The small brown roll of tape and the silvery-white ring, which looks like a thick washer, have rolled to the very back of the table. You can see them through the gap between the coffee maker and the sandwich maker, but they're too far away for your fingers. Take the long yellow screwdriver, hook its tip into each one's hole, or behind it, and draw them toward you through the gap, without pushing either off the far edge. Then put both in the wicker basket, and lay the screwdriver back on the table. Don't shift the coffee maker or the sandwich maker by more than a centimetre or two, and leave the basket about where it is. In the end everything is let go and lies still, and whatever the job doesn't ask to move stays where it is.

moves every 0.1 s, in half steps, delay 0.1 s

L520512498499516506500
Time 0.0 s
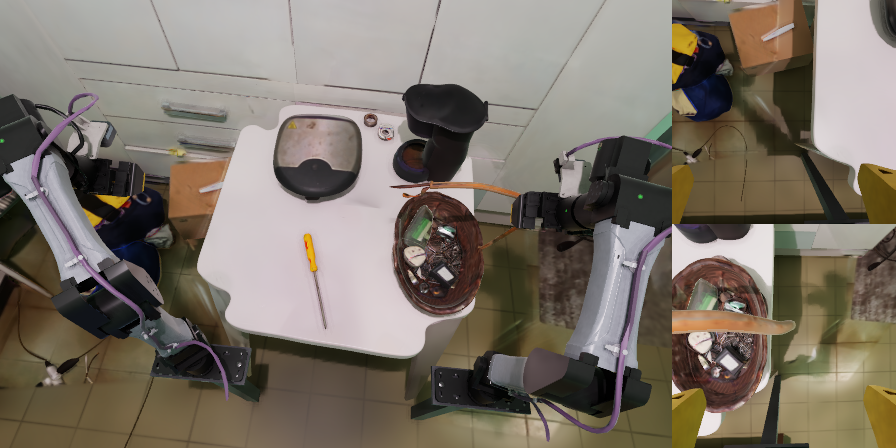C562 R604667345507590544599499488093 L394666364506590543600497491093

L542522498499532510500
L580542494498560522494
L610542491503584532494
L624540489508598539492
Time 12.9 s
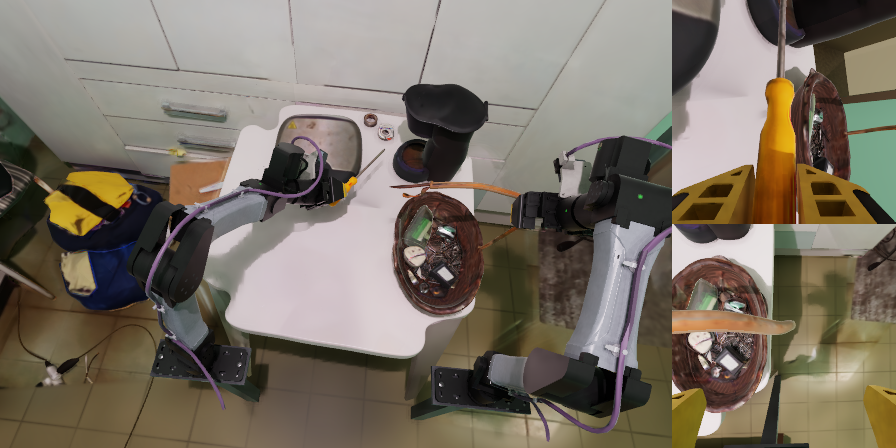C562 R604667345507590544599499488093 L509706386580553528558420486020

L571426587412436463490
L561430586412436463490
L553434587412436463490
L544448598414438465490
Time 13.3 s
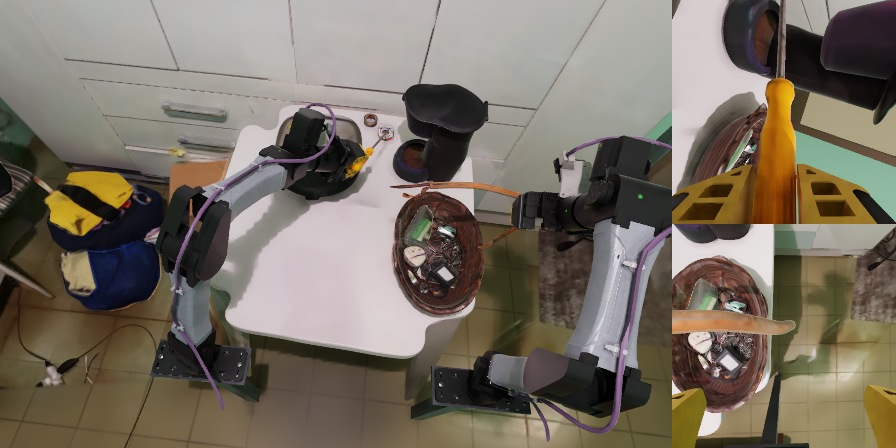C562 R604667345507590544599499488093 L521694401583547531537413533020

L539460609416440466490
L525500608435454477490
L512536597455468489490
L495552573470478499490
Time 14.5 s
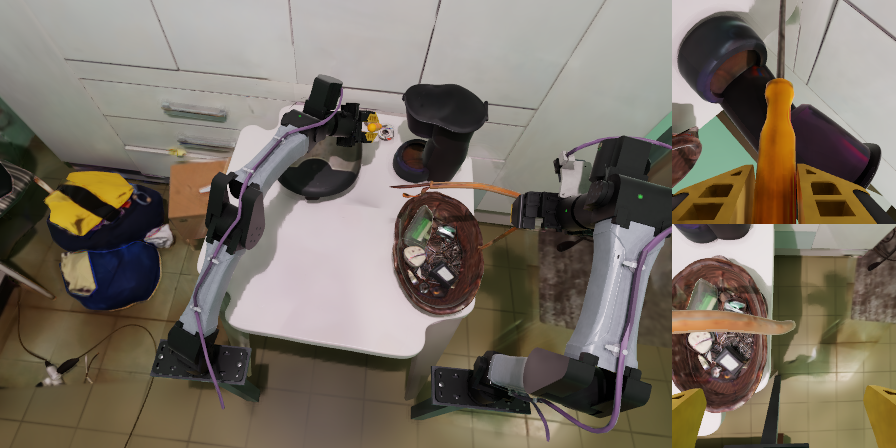C562 R604667345507590544599499488093 L529695425582547534508432573020

L501494506
L499500506
L498508504
L498510502
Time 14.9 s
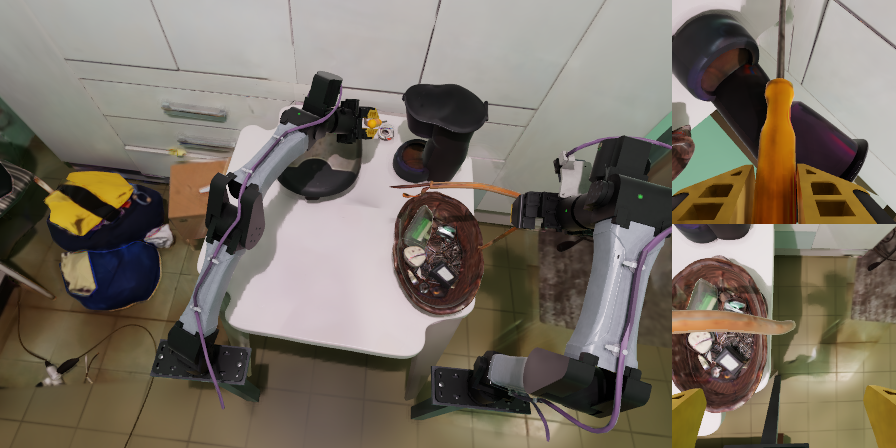C562 R604667345507590544599499488093 L529693426581546536506432573020

L500508500
L500504500
hold
hold
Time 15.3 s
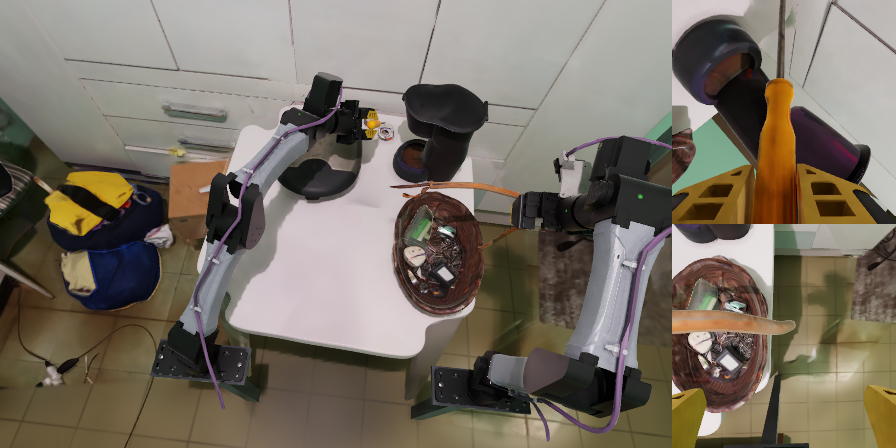C562 R604667345507590544599499488093 L529694426580547537506432573020

L504508502
L508516503498502500490
L513526507496502502490
L515530509
L515532505494500505490
L514530501494500505490
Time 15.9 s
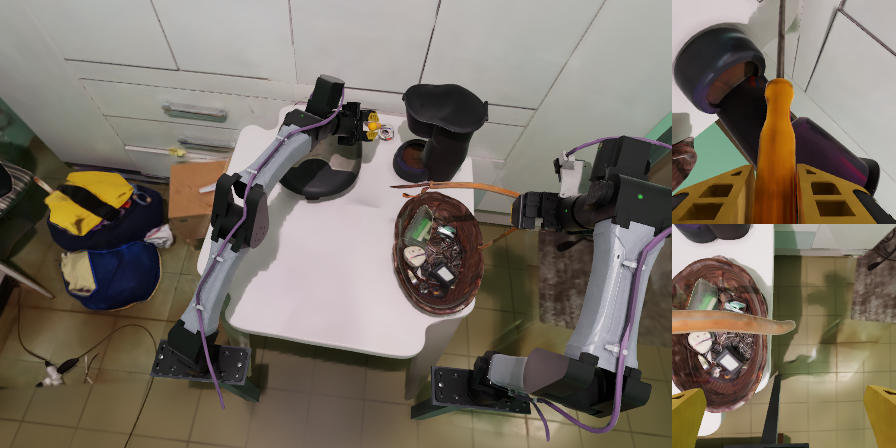C562 R604667345507590544599499488093 L530698428580548536507434575020

L514526501494502505490
L514528497494502503490
L512528495494502503490
L511534491492502505490
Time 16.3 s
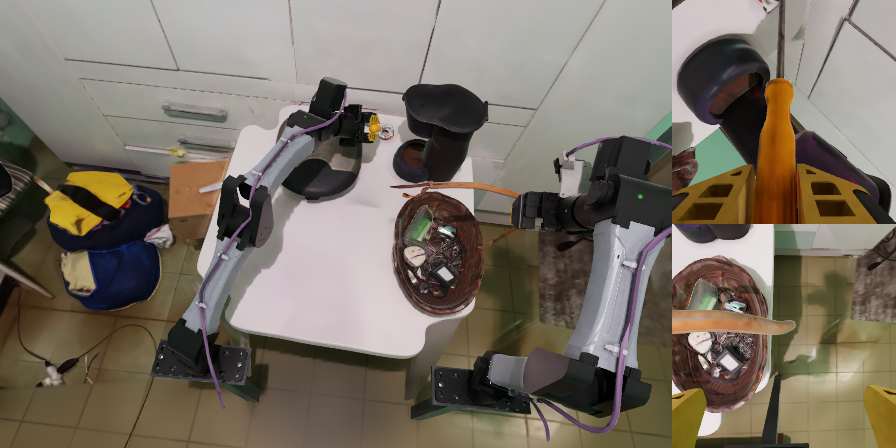C562 R604667345507590544599499488093 L530702429579550536507435575020

L506532483492502505490
L501532472492502505490
L488530445492504505490
L477524418489504507490
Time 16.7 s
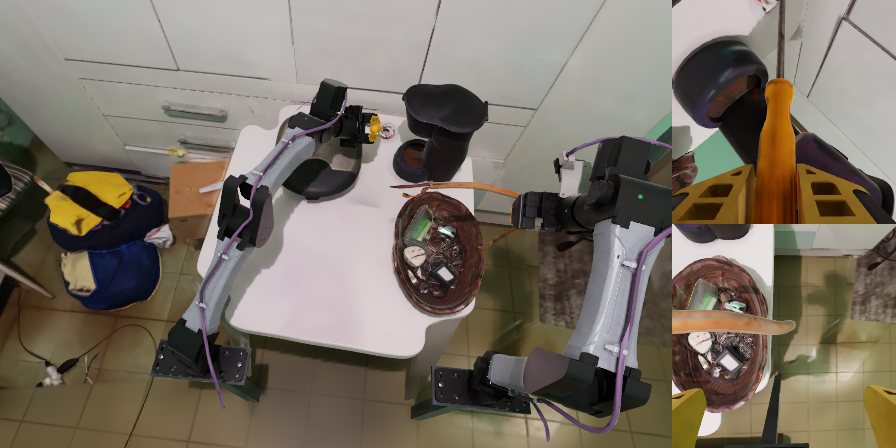C562 R604667345507590544599499488093 L531703430580548537507432573020

L469516395485504508490
L470502388490504505490
L471496376490504503490
L474498368490504503490
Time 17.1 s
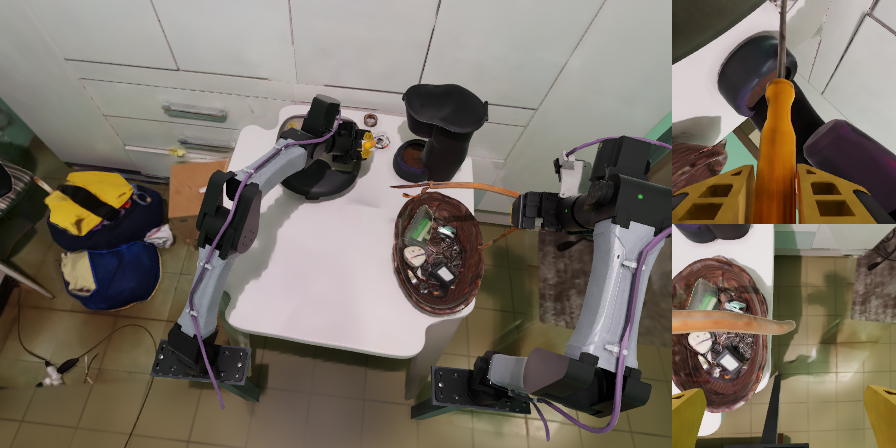C562 R604667345507590544599499488093 L526705417579551534511434574020

L478498362492506503490
L477498358492506503490
L477498358492508503490
L475496358494508503490
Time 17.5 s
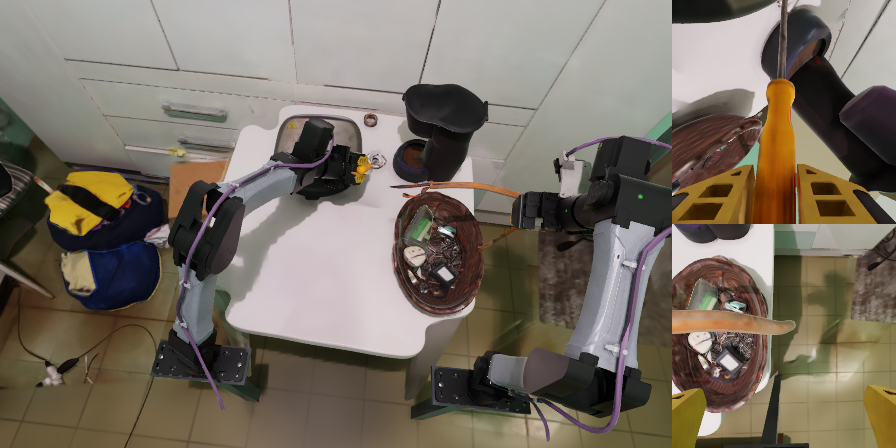C562 R604667345507590544599499488093 L522705398579552532514434574020

L471496360494508503490
L467496361494508503490
L462496365494508503490
L456496366494508503490
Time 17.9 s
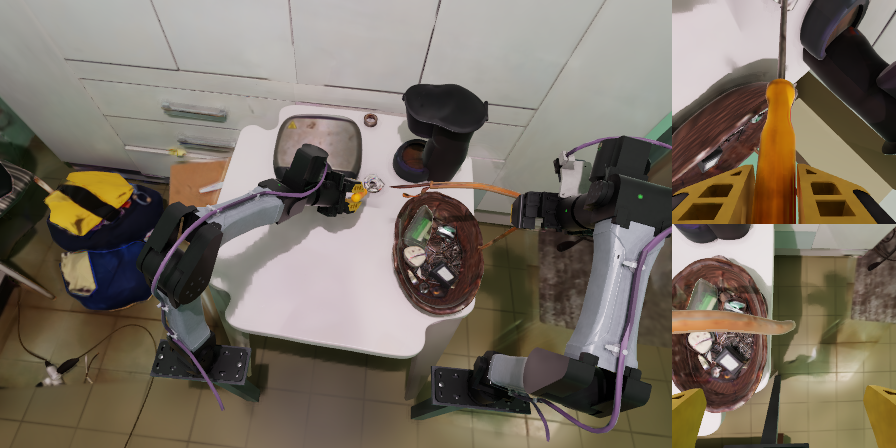C562 R604667345507590544599499488093 L518705378579554528519434573020

L450498368496508502490
L446498369496508502490
L444498371496508504490
L443498375498510504490
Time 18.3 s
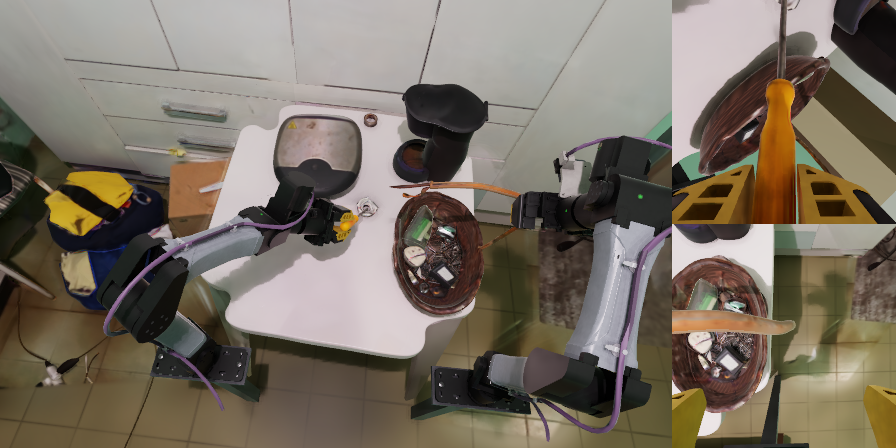C562 R604667345507590544599499488093 L511704359580555524523435573020

L443500379498512504490
L444500383500514504490
L453500400500510504490
L461498416500508504490
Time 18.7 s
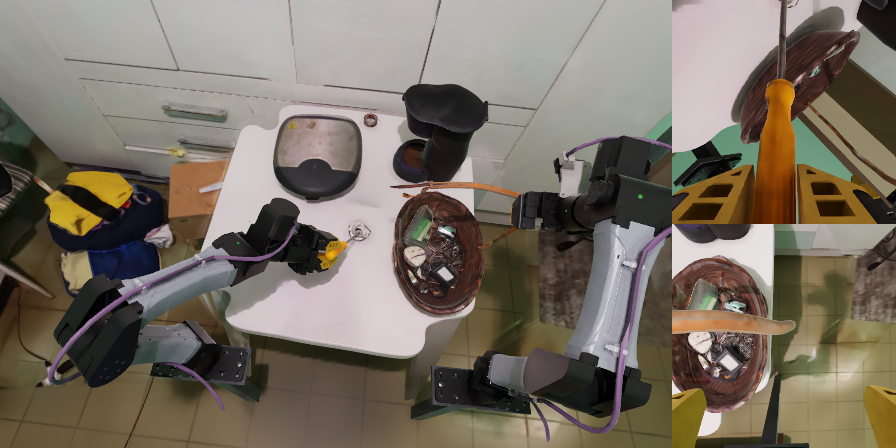C562 R604667345507590544599499488093 L504703341581556519527435571020

L474464446
L481432468
L486414483
L491404487
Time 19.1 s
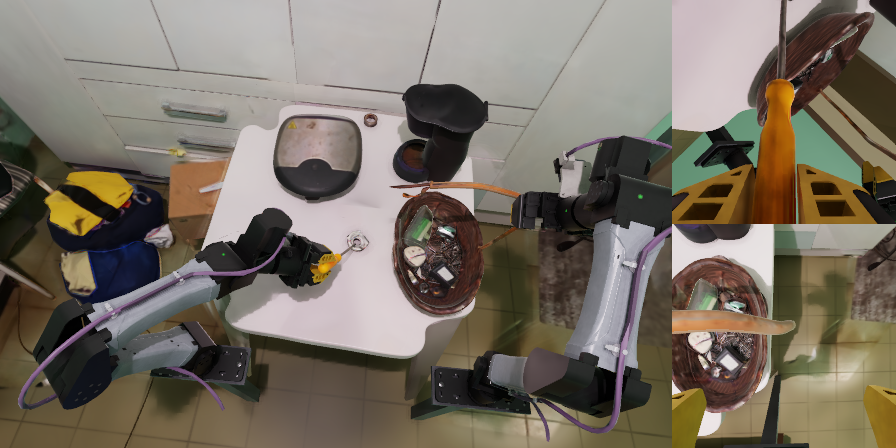C562 R604667345507590544599499488093 L501698334580557517531437571020

L495436511502498500490
L501468532
L514490579500494500490
L526496618502492498490
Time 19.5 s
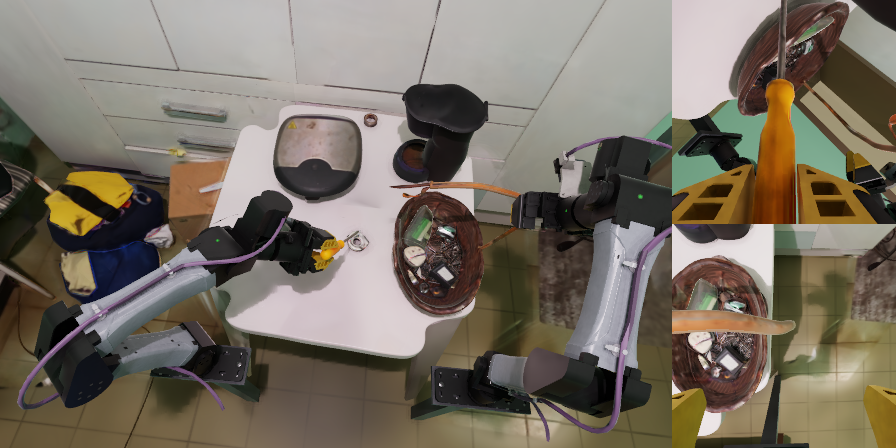C562 R604667345507590544599499488093 L502689338580558519529436571020

L538484637507496493490
L549464642515500486490
L555452643520502482490
L555450643520500482490
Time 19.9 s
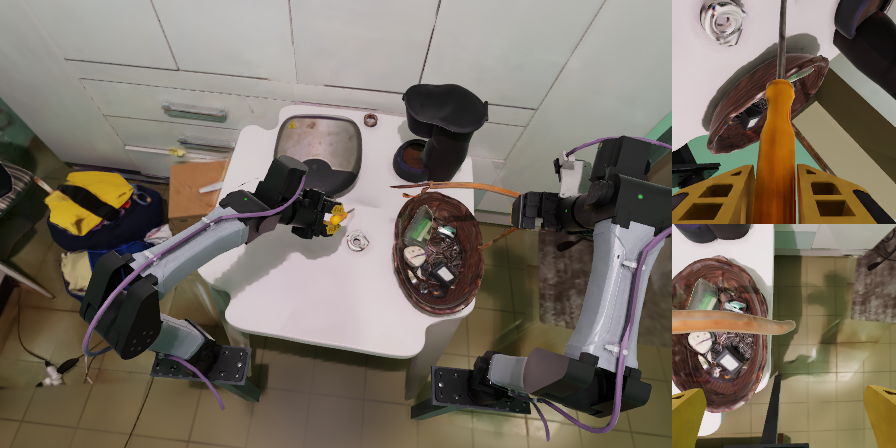C562 R604667345507590544599499488093 L507693361575562523525441576020

L553456643520498482490
L549460644518496484490
L545464642518492484490
L543466644518488484490
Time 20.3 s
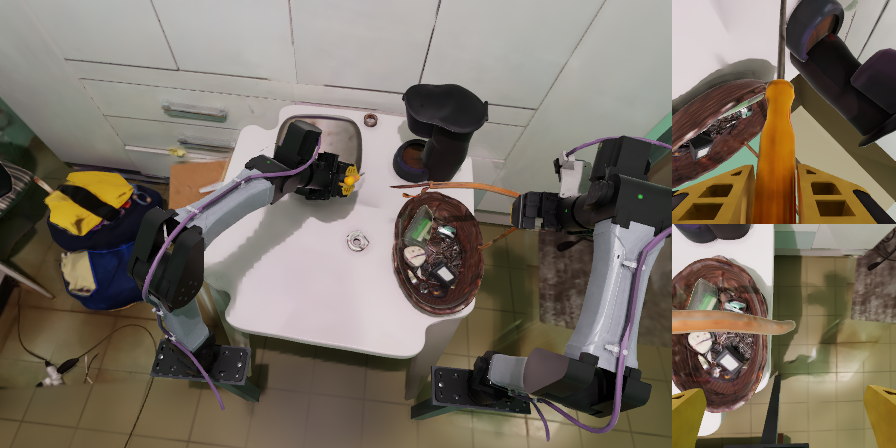C562 R604667345507590544599499488093 L515692386576558531519436575020

L541470645518484484490
L540472649518480484490
L534480649519478486490
L527486648517478488490
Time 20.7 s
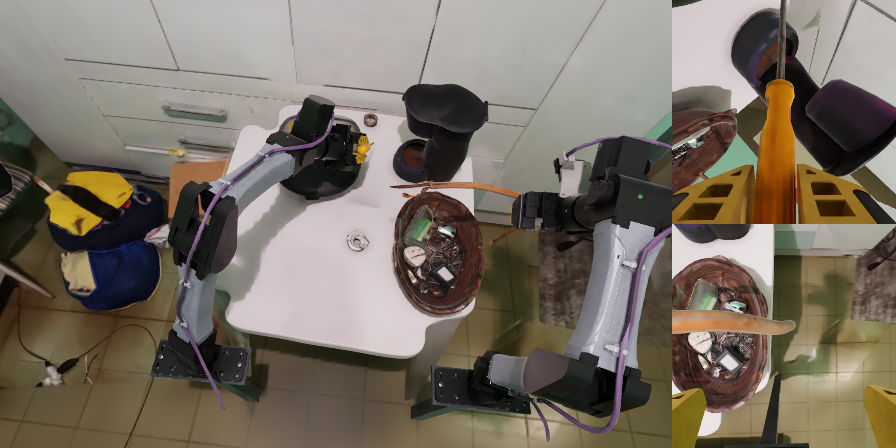C562 R604667345507590544599499488093 L522693409576552539510432572020

L515500629513482491490
L507516610509488493490
L498520575504494498490
L495520553
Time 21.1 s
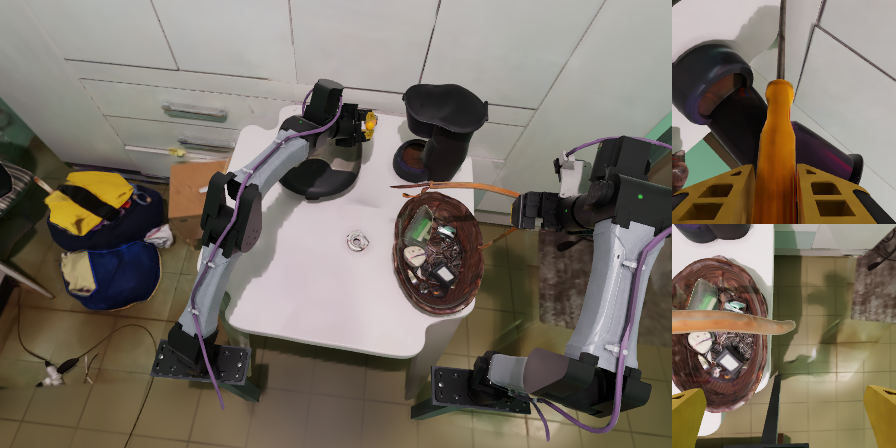C562 R604667345507590544599499488093 L527696429575546548501427568020

L493508525
L495494511
L494488503
L494486505
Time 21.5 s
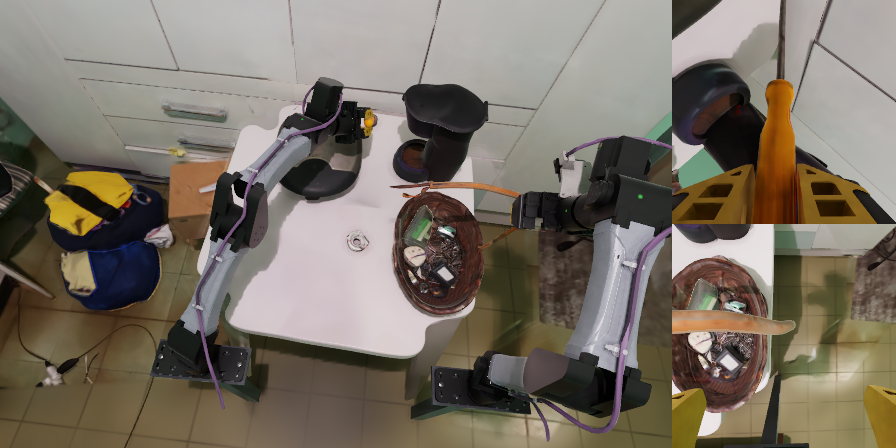C562 R604667345507590544599499488093 L527700434574547548501428569020

L496488504
L496488504
L496490504
L496494502
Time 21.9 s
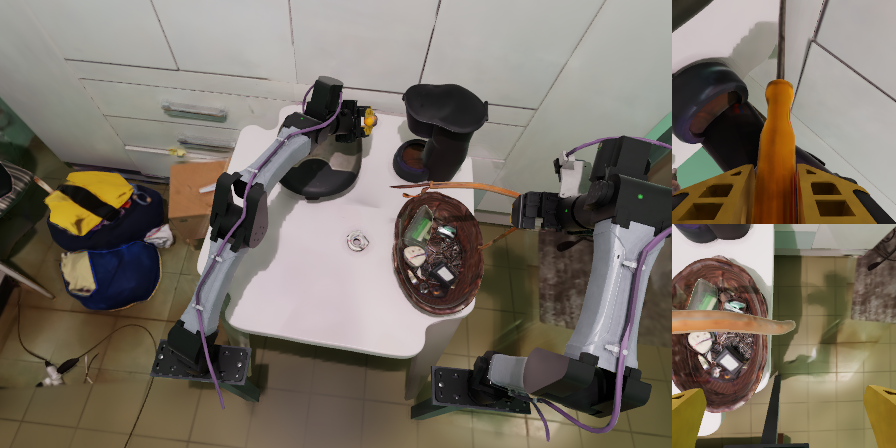C562 R604667345507590544599499488093 L527698434574547549501427569020

L496498500
hold
hold
hold
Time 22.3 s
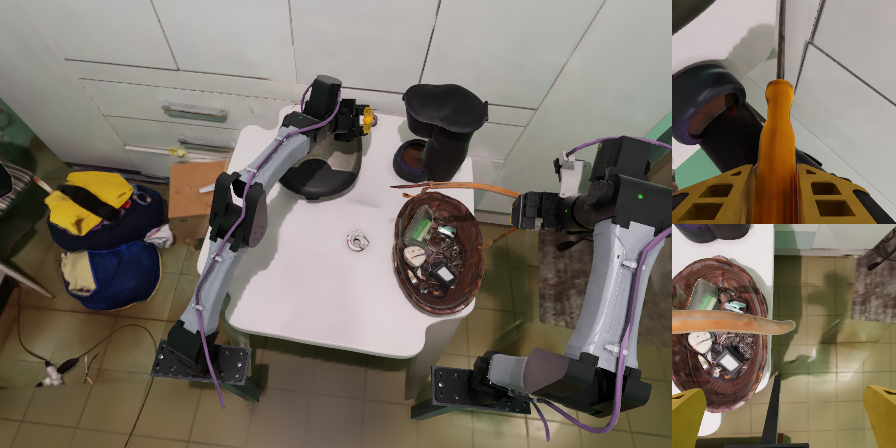C562 R604667345507590544599499488093 L526698434574547549500427569020

hold
hold
hold
hold
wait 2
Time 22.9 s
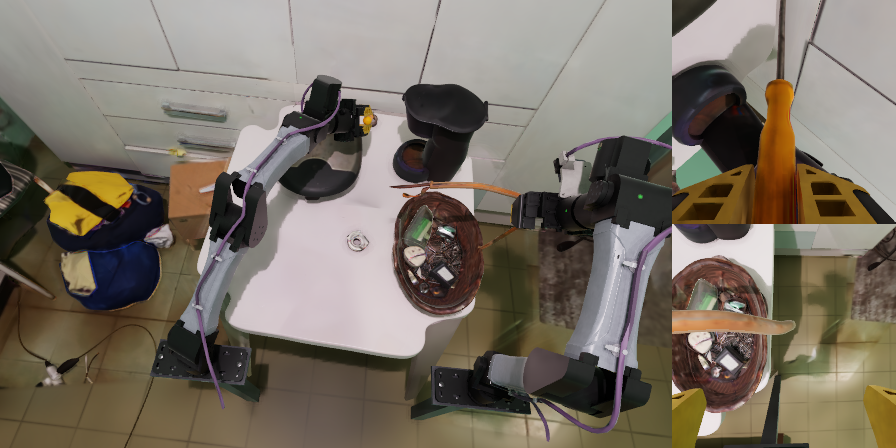C562 R604667345507590544599499488093 L526698434574547549501427568020

L502496498
L502492500
L502490500
L502488500
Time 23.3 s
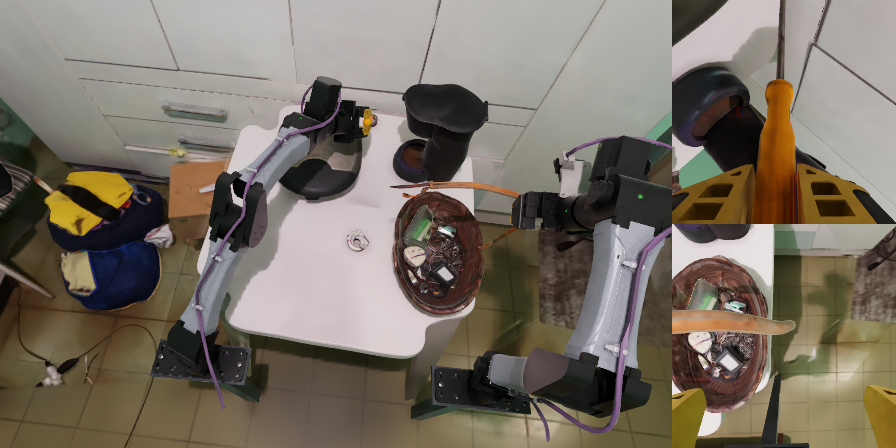C562 R604667345507590544599499488093 L526699434574547548501428569020

L502490500
L502490500
L502490500
L499496506
L497504510
L495512515498500500490
L492522519
L494534521496498502490
L495556515491498507490
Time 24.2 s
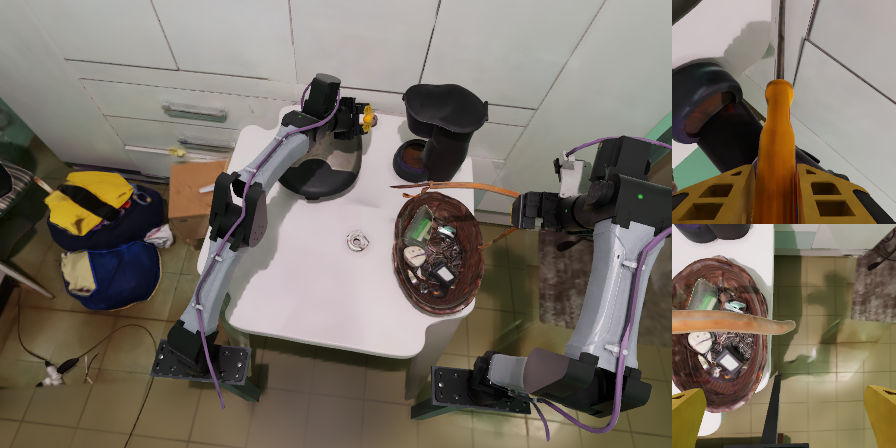C562 R604667345507590544599499488093 L526697435575545549500426567020

L499570512489498507490
L501576508487498509490
L499570506487498509490
L499562506489498507490
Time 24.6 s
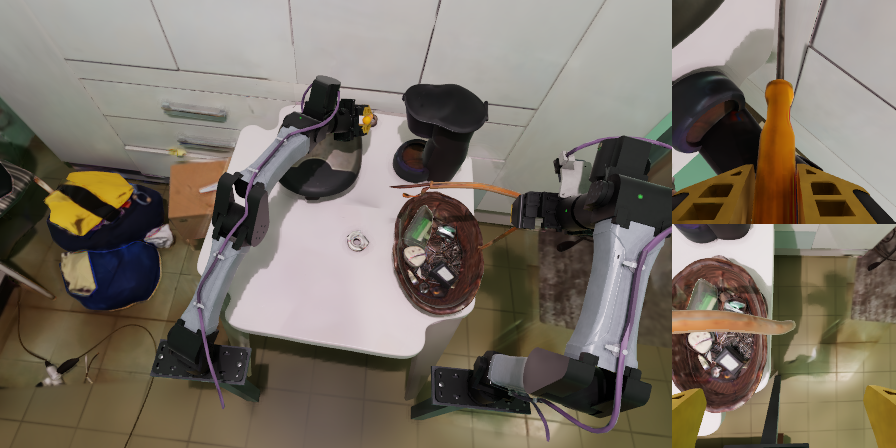C562 R604667345507590544599499488093 L526701437574546549501427568020

L499552494489500507490
L500544484489500507490
L504540459489502509490
L505532435489504509490
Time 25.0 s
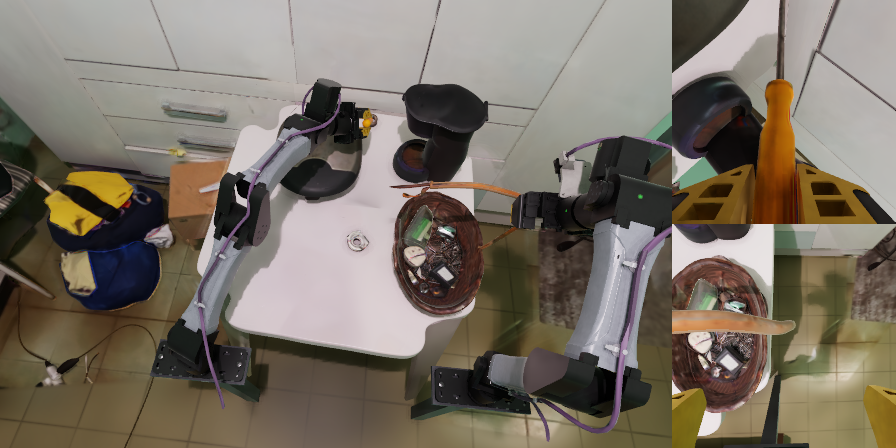C562 R604667345507590544599499488093 L526706436574548547502428570020

L505500415493504507490
L511494394489504507490
L514496382491504507490
L513498376492502505490
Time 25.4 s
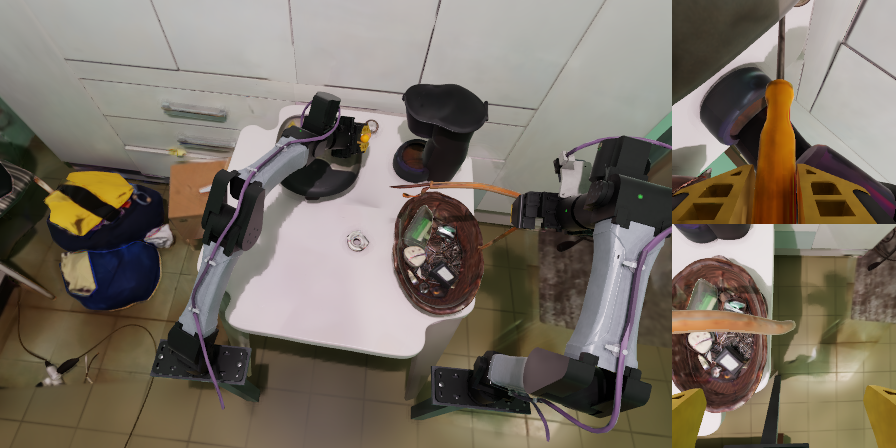C562 R604667345507590544599499488093 L525707425574551544508429570020

L503502375494502505490
L497504378494500505490
L490506380497500506490
L486508381497500506490
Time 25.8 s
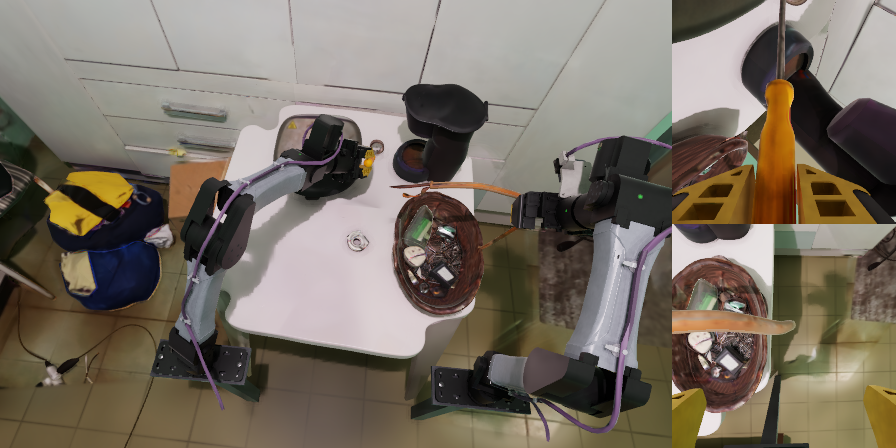C562 R604667345507590544599499488093 L526706405575552540512429569020

L481508379495500507490
L477508380495500507490
L472508382495500507490
L468502389499500506490
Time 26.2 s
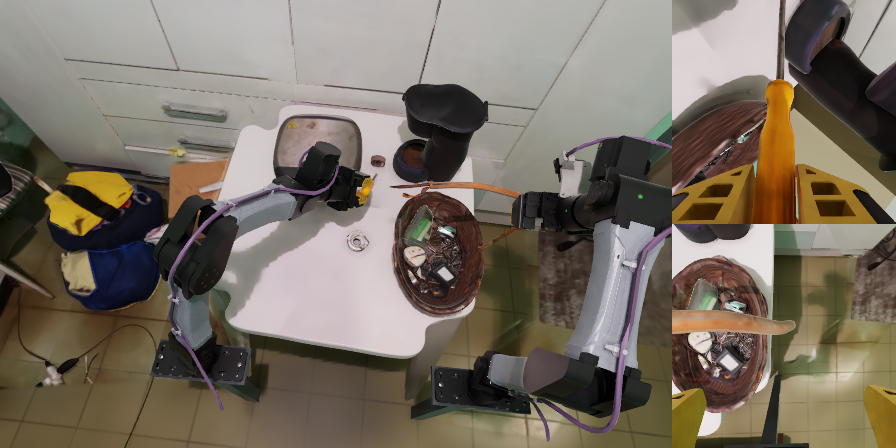C562 R604667345507590544599499488093 L523707384576554536517430569020

L463502391499500506490
L459502394501502506490
L455502400501502506490
L454502406501502508490
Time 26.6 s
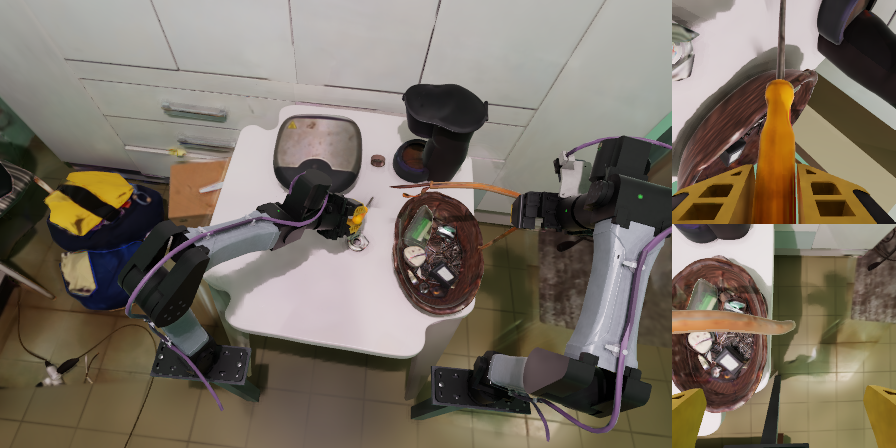C562 R604667345507590544599499488093 L518706365577555531522430568020

L462500426501500506490
L470496441501496506490
L476466466499494508490
L482438482497492510490
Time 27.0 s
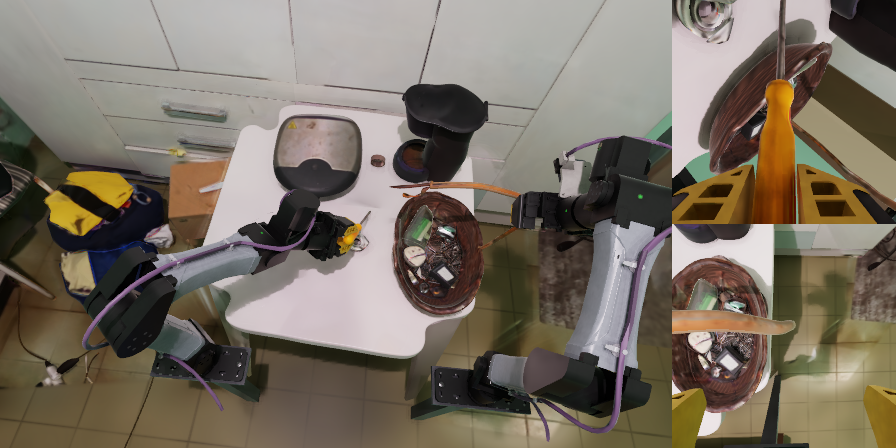C562 R604667345507590544599499488093 L513703353579553529524428565020

L485426495495490511490
L492418501497490508490
L490450499495492509490
L485486495493492511490
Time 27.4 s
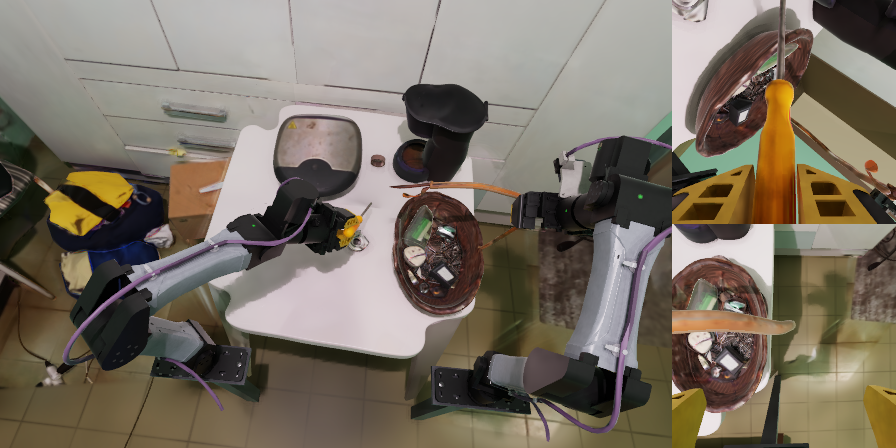C562 R604667345507590544599499488093 L513691352579552531523427564020

L485508493491492511490
L487508495493492509490
L492502499497492506490
L492498501497492506490
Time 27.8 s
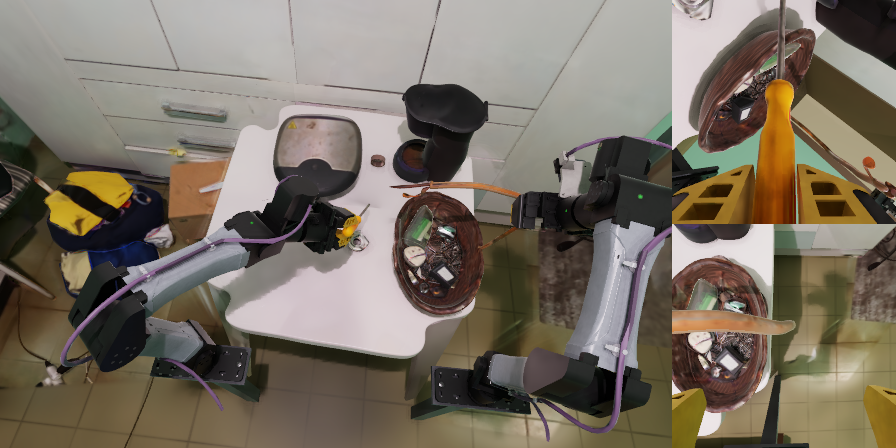C562 R604667345507590544599499488093 L512691351578555530525429566020

L494496501498494504490
L496492502
L498490502
L502492502
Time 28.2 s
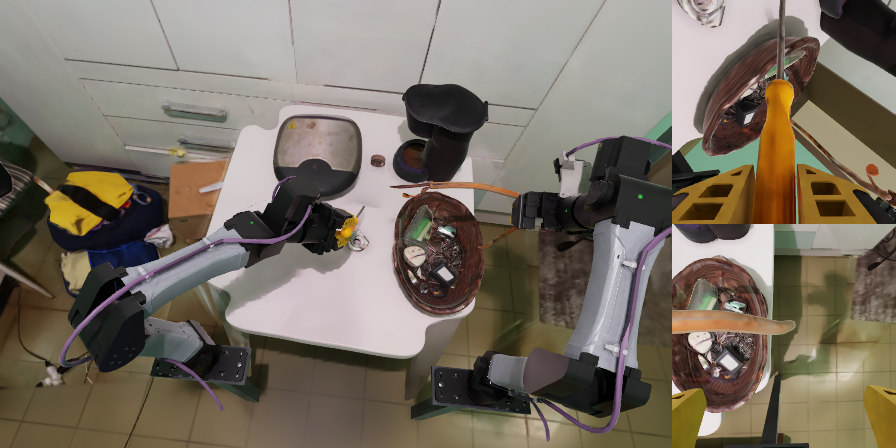C562 R604667345507590544599499488093 L511691351576558531525431568020

L502494500
hold
hold
hold
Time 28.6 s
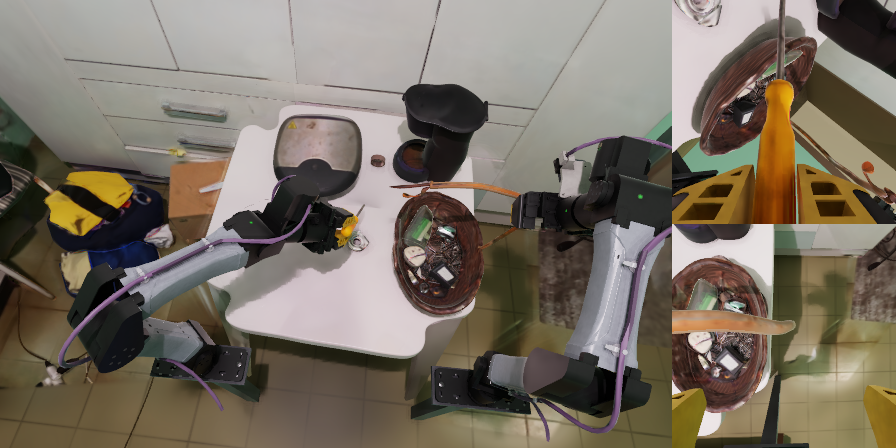C562 R604667345507590544599499488093 L511691351576557532524430568020

L509496525498500500490
L517492550496498498490
L532488599492494499490
L540502635486494501490
L543512648480494504490
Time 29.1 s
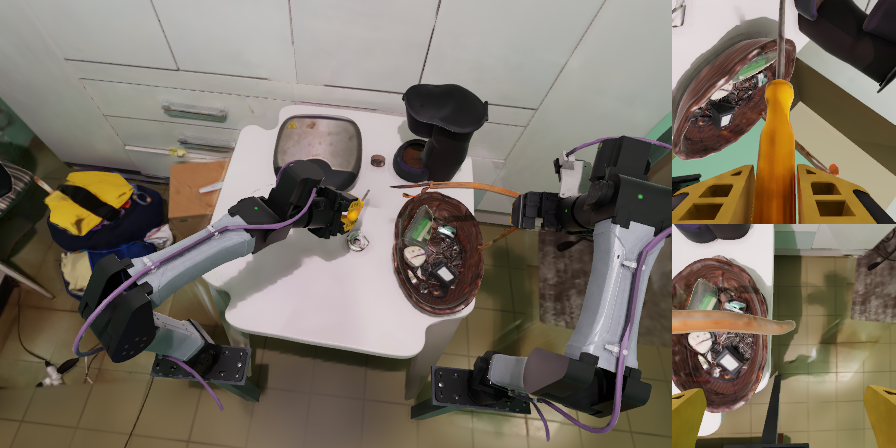C562 R604667345507590544599499488093 L515684361576555535520429567020

L545516644478498502490
L544516638476500502490
L544520636476500502490
L537540627474500503490
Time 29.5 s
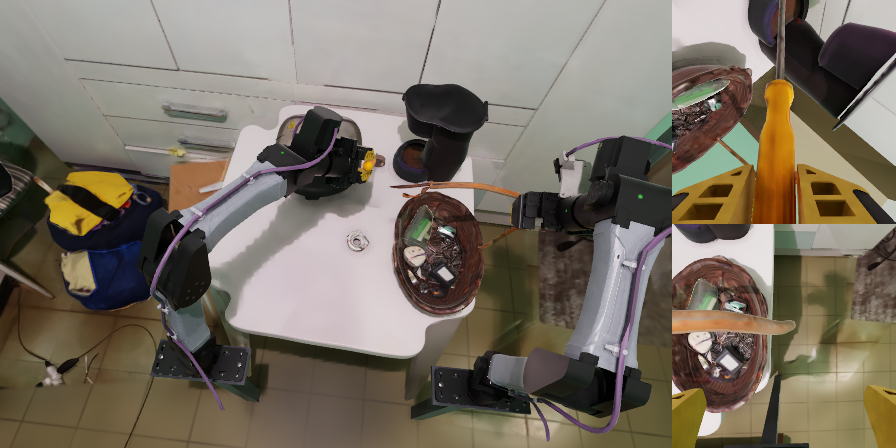C562 R604667345507590544599499488093 L524679388574555538515431571020

L528560616472502505490
L515590587473504507490
L507610566475504509490
L499622528477506508490
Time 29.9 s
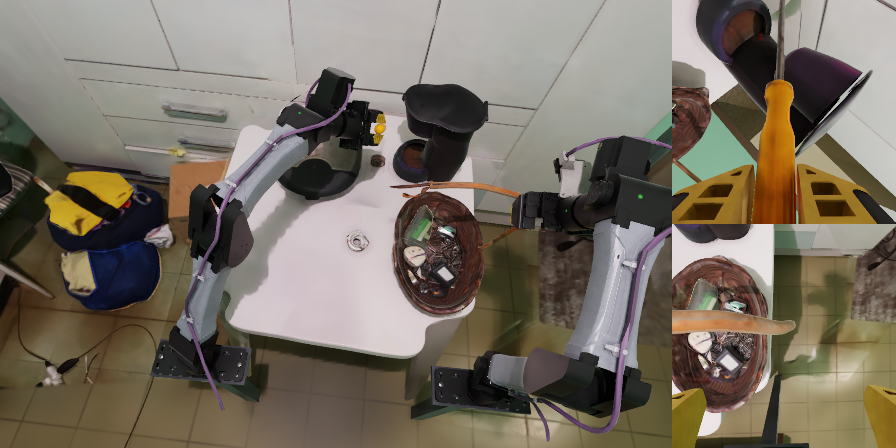C562 R604667345507590544599499488093 L529679409574555538512433573020

L499616510483508506490
L497602494486508503490
L497592488490508501490
L498558476496506498490
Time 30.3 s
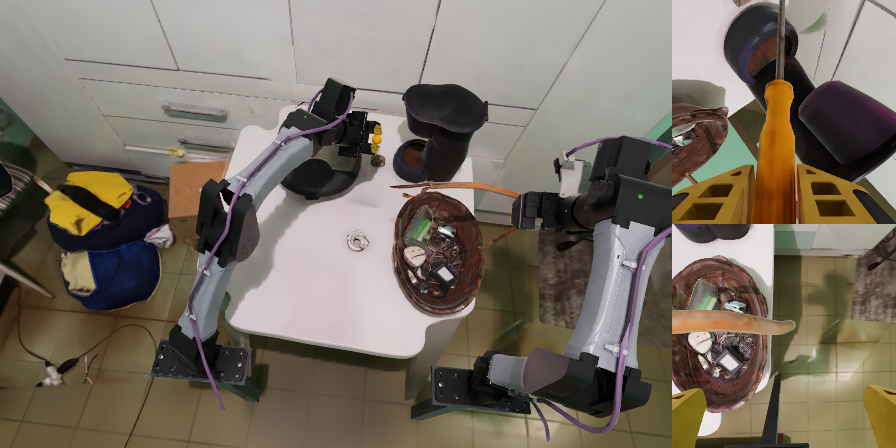C562 R604667345507590544599499488093 L529692410571562533515440579020

L498520464501506494490
L497478456503506492490
L497460452501506492490
L504444457496508496490
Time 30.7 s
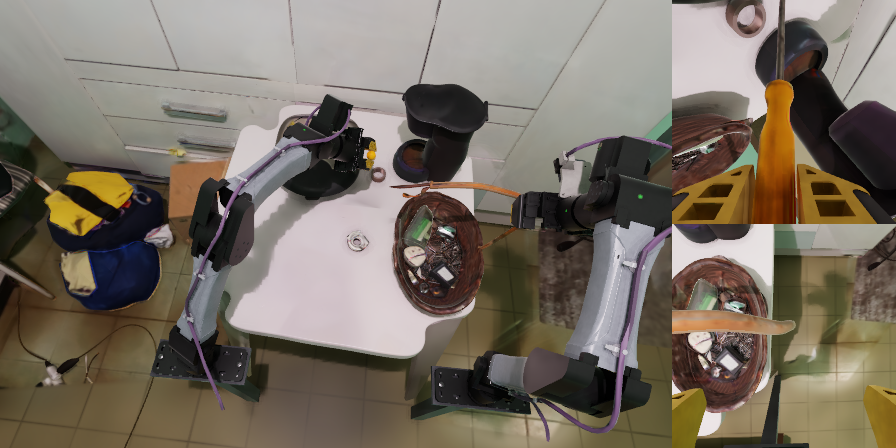C562 R604667345507590544599499488093 L526698405570564531516443581020

L504442461486510501490
L500456466482510504490
L499474470481510506490
L499526470475508509490
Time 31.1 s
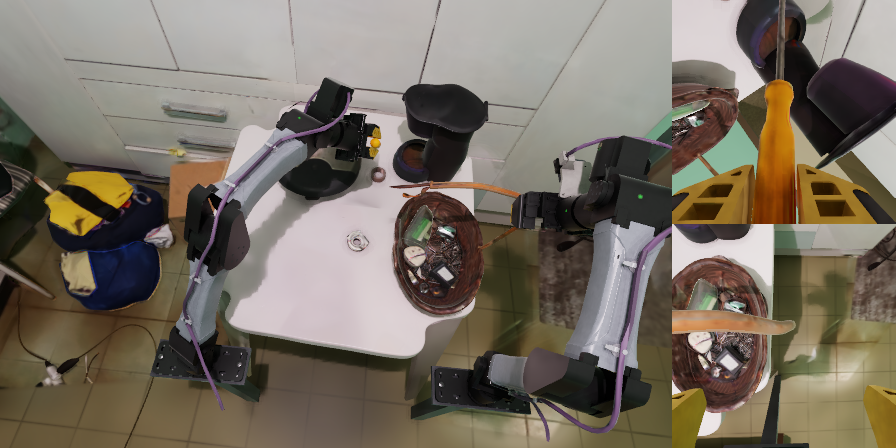C562 R604667345507590544599499488093 L527682402572561532516440579020

L499554474475508511490
L504570481477508508490
L507568485479508506490
L509564489483508506490
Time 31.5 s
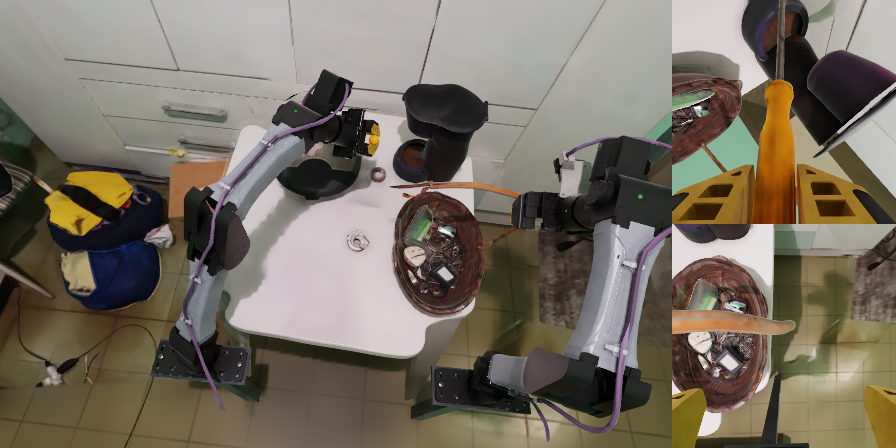C562 R604667345507590544599499488093 L526679400571563530517443580020

L511562491482508504490
L507554493486506503490
L505534493490504503490
L502512496
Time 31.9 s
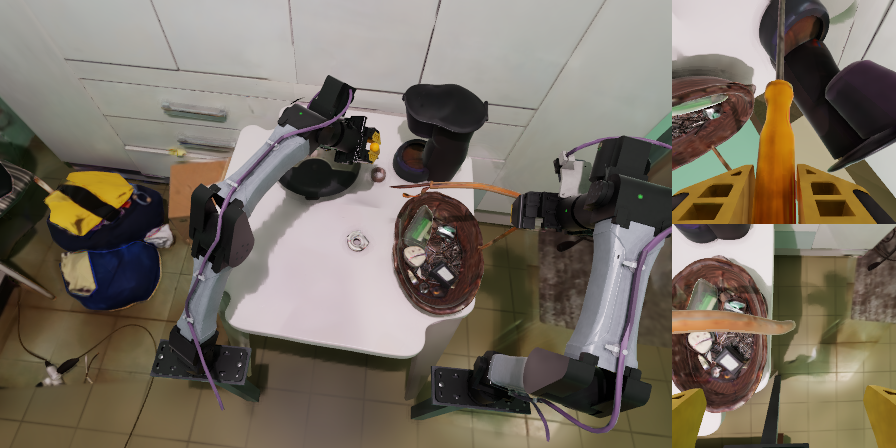C562 R604667345507590544599499488093 L527686399571566524520449584020

L500504496
hold
hold
hold
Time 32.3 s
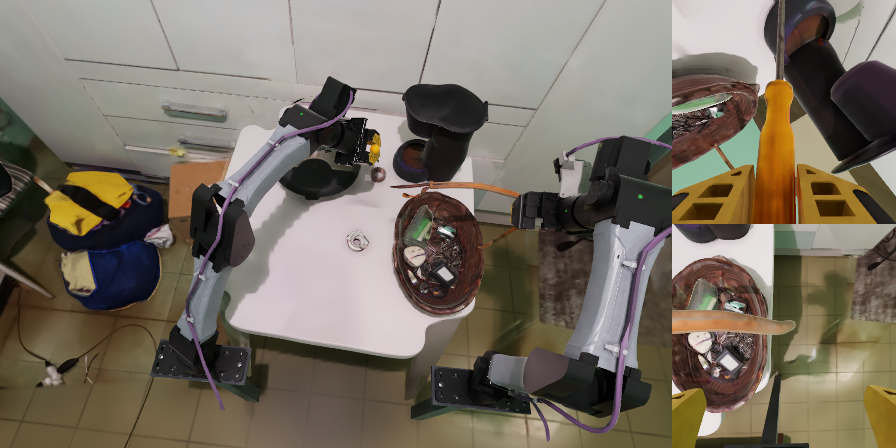C562 R604667345507590544599499488093 L527687399571567523520450584020

L503506492
L506512483
L510518483
L513506491502500500490
L513488509508498497490
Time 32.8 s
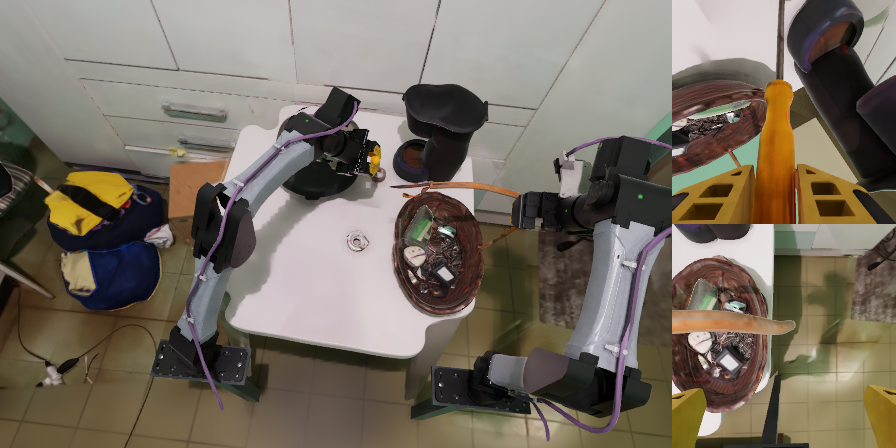C562 R604667345507590544599499488093 L528694395569571517524456586020

L510488519508496497490
L511500525506494499490
L513512527504494500490
L511516525502494502490
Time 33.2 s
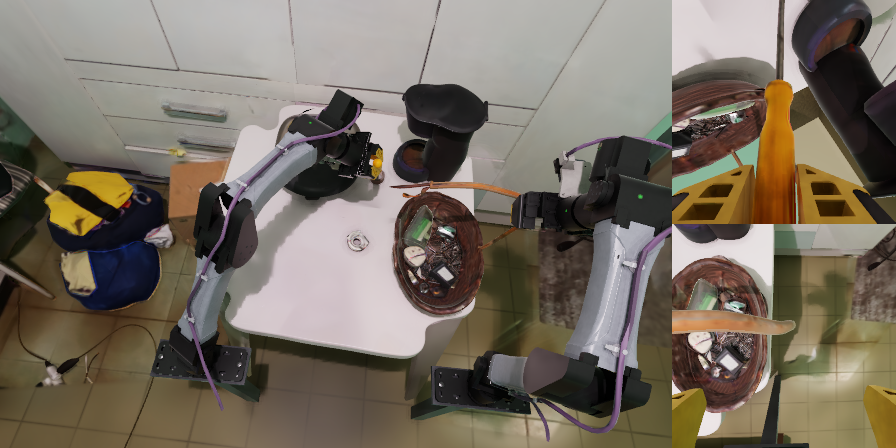C562 R604667345507590544599499488093 L529696395568571516525456586020

L508512521502494502490
L503512512
L496510500500496504490
L490508479499500506490
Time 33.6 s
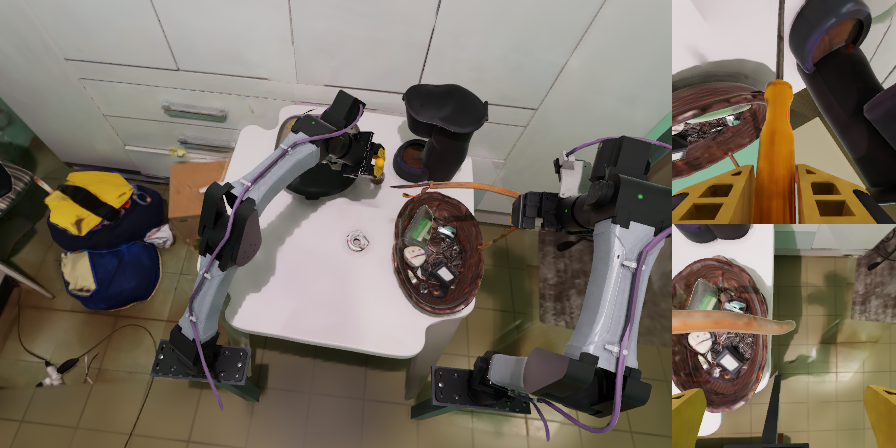C562 R604667345507590544599499488093 L530696396569571516525456586020

L484506459497502506490
L474502438493504509490
L468498423489504509490
L463494411485502510490
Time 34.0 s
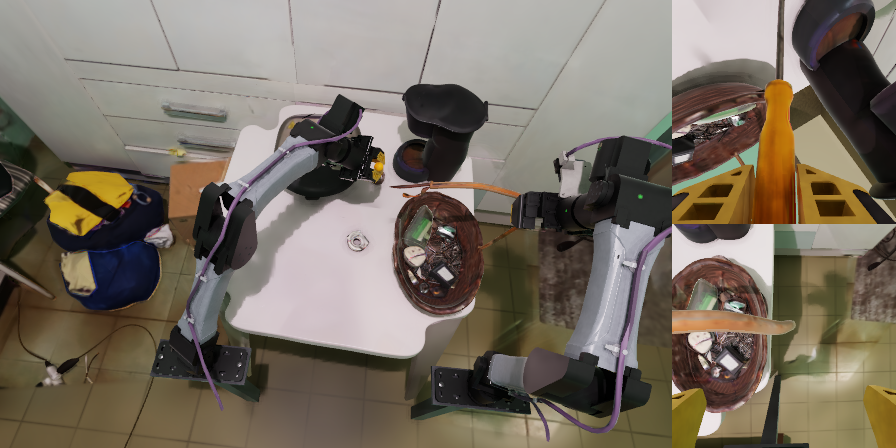C562 R604667345507590544599499488093 L530697393569570516528453584020

L460492408483502510490
L456490408481500508490
L455490410481500508490
L452490408481500508490
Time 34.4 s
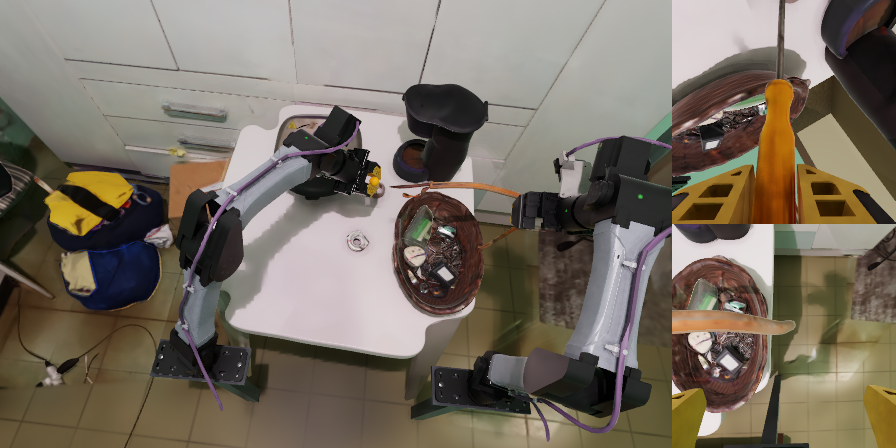C562 R604667345507590544599499488093 L526696382568572512532456584020

L452490408481502508490
L455490414483500508490
L460492420484500506490
L457466430490498501490
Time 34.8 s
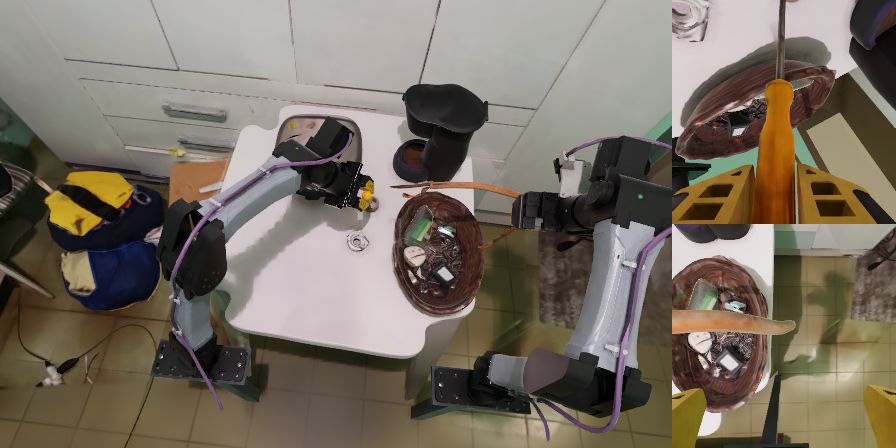C562 R604667345507590544599499488093 L522695371567574507535460585020

L455440438497496494490
L457426450501496490490
L464414462507496485490
L475430476507496487490
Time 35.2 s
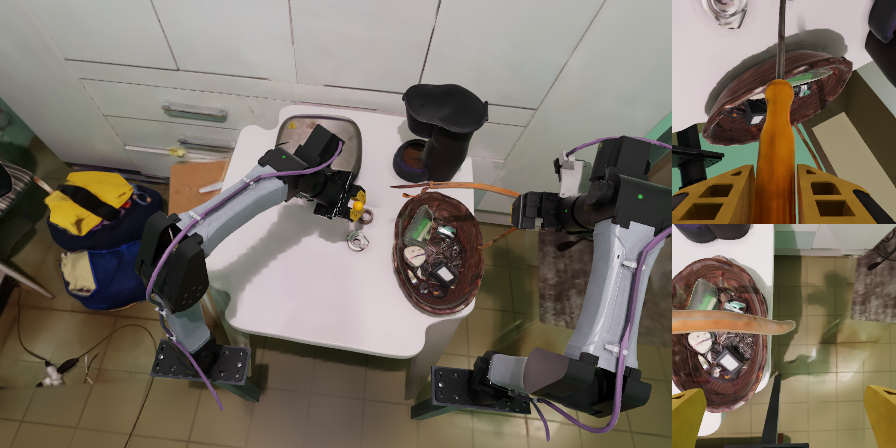C562 R604667345507590544599499488093 L516691363567574505535461585020

L482454486503496492490
L485474491
L485482493
L485482493
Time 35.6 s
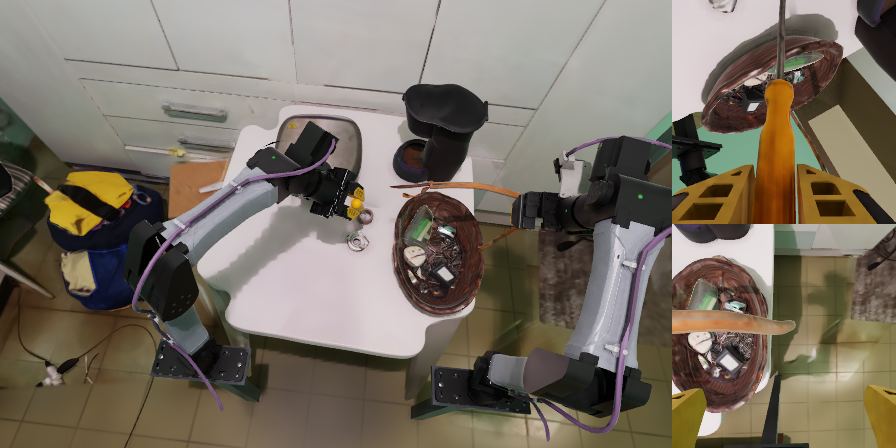C562 R604667345507590544599499488093 L516686361570571507534458584020

L487480495
L489480495
L492478497
L494484499
